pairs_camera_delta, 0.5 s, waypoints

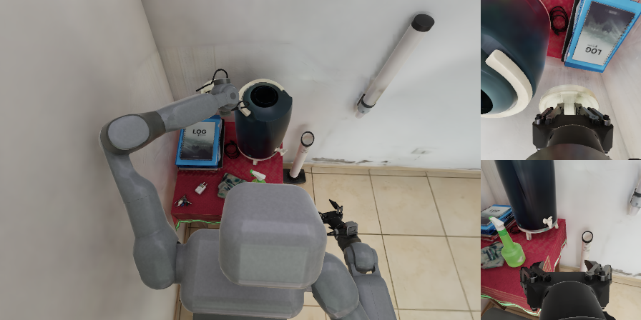R 349 186 1123, -19 -46 87, 98 -19 12, 89. L -98 -280 1129, -13 -21 97, -98 20 -9, 22. Camera 1305, 0 -44 -90

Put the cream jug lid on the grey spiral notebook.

L: position x=-75 y=+94 z=+154 rotation rx=+0.1 ry=-6.3 rz=-12.3 grip=-22
